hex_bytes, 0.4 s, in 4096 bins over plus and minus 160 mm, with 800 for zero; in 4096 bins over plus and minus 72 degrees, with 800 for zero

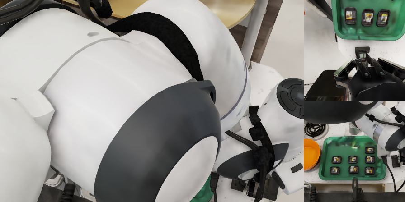R 204 934 327, -1 100 0, 29 1 96, 36. Camera 954, 0 88 48, 100 0 0

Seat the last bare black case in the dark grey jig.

8027FF804800800800AD4
